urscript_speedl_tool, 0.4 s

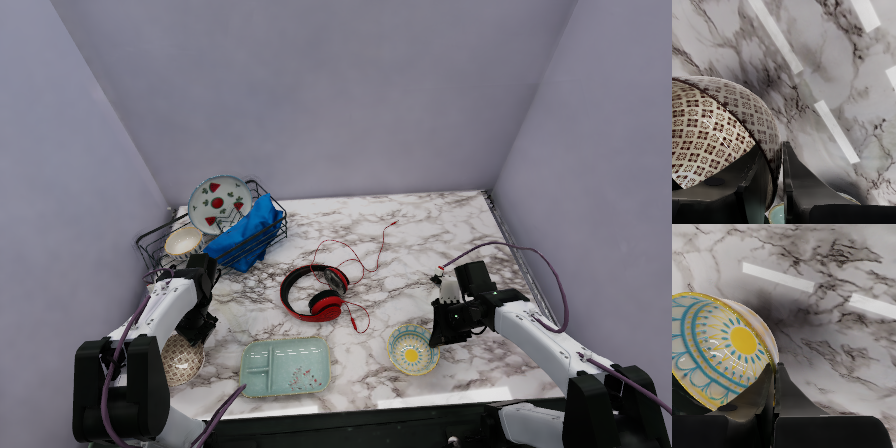R 223 811 342, -44 87 24, 89 38 26, 3. L -350 804 336, -44 90 -2, 49 27 83, 8. Camera 881, -1 75 66, 100 2 0

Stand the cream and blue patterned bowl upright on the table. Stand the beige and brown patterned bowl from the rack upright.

speedl(in_tool([0.001, 0.002, 0.000, -0.01, 0.01, 0.01]), a=5) # right
rq_move(255) # right
speedl(in_tool([0.003, 0.002, -0.001, -0.01, 0.01, 0.00]), a=5) # left
rq_move(255) # left
